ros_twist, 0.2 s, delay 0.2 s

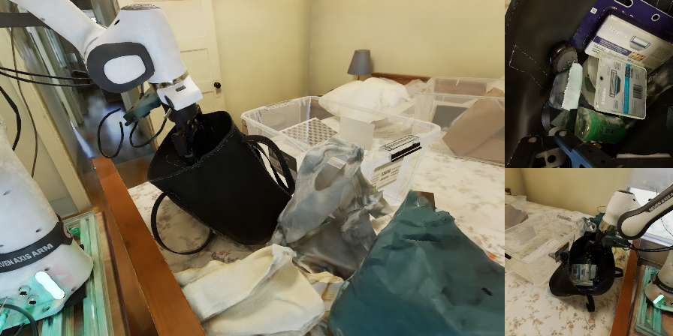R 395 71 250, 23 14 -96, 64 72 26, 84. Camera 193 -550 544, 45 75 -49, 84 -53 -5

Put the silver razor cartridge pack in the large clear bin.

twist: {linear: {x: 0.015, y: 0.000, z: -0.080}, angular: {x: 0.00, y: 0.03, z: 0.03}}
gripper: {position: 0.084}
